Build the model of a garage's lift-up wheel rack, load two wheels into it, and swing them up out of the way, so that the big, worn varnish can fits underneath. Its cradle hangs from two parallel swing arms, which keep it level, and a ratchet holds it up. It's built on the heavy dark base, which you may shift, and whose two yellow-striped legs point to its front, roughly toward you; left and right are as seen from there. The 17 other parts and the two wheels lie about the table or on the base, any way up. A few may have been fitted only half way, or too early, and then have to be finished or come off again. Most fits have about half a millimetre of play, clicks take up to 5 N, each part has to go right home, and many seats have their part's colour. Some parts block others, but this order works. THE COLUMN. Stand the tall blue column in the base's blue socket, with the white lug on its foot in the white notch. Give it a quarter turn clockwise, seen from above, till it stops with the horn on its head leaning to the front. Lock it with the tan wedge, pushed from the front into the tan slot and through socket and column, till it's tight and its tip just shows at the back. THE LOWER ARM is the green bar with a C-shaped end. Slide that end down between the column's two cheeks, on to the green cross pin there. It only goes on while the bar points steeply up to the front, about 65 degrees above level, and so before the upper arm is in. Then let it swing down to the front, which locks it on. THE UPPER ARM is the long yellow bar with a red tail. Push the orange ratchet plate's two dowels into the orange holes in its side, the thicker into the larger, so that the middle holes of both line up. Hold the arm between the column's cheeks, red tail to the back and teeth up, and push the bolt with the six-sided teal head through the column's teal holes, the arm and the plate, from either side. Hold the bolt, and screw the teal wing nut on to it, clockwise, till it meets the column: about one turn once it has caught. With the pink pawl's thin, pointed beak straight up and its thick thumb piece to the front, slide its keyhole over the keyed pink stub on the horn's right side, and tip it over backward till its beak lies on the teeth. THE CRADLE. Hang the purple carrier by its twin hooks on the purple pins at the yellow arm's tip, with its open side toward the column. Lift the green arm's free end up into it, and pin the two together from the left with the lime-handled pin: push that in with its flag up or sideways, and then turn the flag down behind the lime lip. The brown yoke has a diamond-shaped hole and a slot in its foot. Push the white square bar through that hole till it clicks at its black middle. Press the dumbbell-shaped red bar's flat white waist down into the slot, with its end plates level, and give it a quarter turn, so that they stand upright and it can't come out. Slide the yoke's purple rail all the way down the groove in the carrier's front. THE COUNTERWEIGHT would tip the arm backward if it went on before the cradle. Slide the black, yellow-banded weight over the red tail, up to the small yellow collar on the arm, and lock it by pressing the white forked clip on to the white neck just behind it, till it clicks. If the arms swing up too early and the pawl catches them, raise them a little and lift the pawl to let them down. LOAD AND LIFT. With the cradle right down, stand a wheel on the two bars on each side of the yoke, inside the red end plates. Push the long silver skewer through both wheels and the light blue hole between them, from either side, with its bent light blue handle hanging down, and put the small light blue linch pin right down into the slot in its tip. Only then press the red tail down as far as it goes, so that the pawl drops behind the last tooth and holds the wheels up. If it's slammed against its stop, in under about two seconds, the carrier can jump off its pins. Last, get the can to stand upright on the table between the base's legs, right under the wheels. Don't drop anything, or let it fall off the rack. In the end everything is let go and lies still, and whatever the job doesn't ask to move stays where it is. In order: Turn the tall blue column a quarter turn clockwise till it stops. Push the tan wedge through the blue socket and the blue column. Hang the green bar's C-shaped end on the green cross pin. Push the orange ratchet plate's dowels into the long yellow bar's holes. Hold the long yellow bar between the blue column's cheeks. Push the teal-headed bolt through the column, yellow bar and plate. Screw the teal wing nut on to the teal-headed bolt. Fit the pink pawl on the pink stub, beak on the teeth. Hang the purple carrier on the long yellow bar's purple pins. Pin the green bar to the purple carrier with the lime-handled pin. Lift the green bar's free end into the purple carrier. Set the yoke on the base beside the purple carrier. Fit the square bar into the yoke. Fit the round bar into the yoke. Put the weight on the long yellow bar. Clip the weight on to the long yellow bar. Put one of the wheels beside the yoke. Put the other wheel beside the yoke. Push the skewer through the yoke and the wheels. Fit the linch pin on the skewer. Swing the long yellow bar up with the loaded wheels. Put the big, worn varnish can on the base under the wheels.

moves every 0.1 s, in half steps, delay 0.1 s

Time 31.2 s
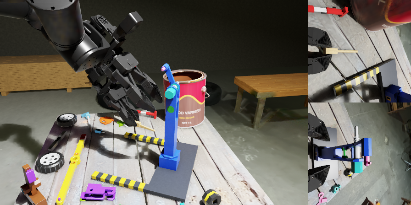C525 R504570390567570476465501406054e455489331 L486618449562571465449502414013e384519503

L500500500500500500489
L500500500500500500489
L502486500
L502474502
L504440503
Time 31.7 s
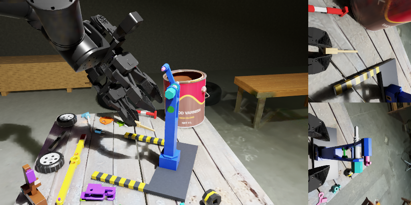C525 R504570390567570476465501406054e455489331 L485617449561571466449502414013e384518503

L506412501
L512430501
L512468501
L502496502
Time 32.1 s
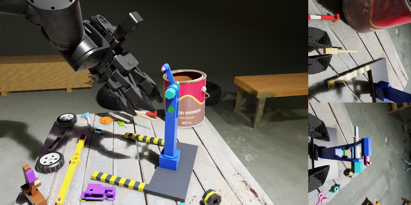C525 R504570390567570476465501406054e455489330 L485606449561571465449502414013e381514505

hold
L502498502
L504498503
hold
R491520476494498507500e503504486
R465570415481496523500e505514448
R423624343467492542500e506528403
R367656296461488561500e498540373
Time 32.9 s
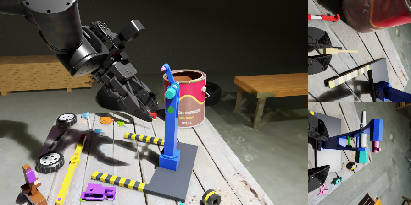C525 R502574384563573473467494406054e455490327 L485606449561571465449502414013e381514505

R326646296467486569500e488540365
R323610332477488563500e480534383
R371564395487494542500e481524426
R441526459496498520500e492512470
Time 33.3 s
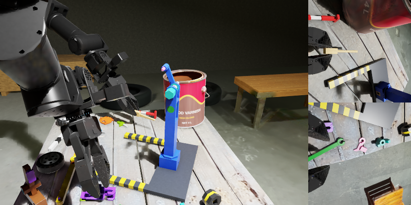C525 R469603343529586458488459409054e453497301 L486606450562571466449502414013e381514505

R487506493
hold
hold
hold
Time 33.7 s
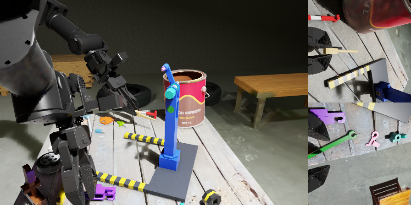C525 R465605340524587457491458410054e452498297 L486606450562571466449502414013e381514505

R502502502e500502500
R502504502504494503500e496500489
R502510502509488506500e489500473
R504512501514484509500e484500458
R502512500516482512500e478498448
R498508500518480512500e473498443
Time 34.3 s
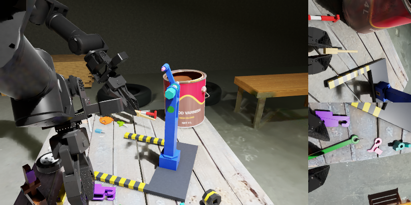C525 R464607340522591466503464407054e449498291 L486606450562571466449502414013e381514505

R491508496521478515500e468498438
R482506490521478517500e461498434
R475502484521480517500e458498436
R469500483521480517500e457498440
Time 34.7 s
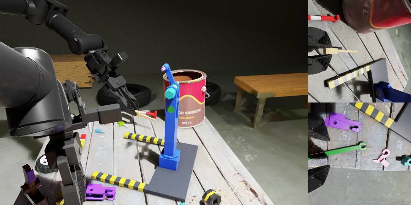C525 R460609339515597483522480405054e443498279 L486606450562571466449502414013e381514505

R466496478517482516500e458500446
R464494478515484515500e460502455
R467494481512488513500e467502464
R477494483508492510500e475500474
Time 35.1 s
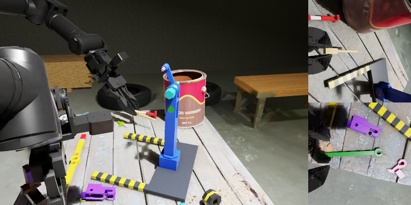C525 R451609336504600497537496407054e435498269 L486606450562571466449502414013e381514505

R488496491505496505500e485500485
R501498496e493500492
hold
hold
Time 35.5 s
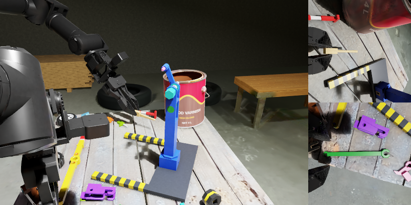C525 R449608334500600500539500408054e432498266 L486606450562571466449502414013e381514505

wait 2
L503498484498500500490e507502497
L513494448495500497490e524504493
L521490400489500494490e549508482
L519490361487502493490e571506472
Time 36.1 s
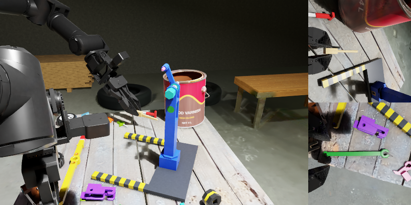C525 R449608334500600500539500408054e432498266 L489604444564568465451501413013e385514504

L512494347491500496490e588500461
L501498351494498499490e596492453
L488504371500496500490e596482445
L479512406507492504490e590472441
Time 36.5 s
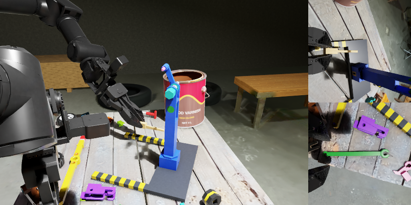C525 R449608334500600500539500408054e432498266 L492602417568563464455498411013e401513496

L474520441513492505490e580466441
L475520472518492504490e564464448
L479520494518492504490e548470457
L486512499512496502490e528480473
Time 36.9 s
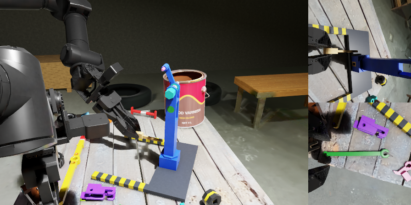C525 R449608334500600500539500408054e432498266 L489604407569567475462505408013e415508486

L492508500e511492488
L494504501
L494504501
L496504501
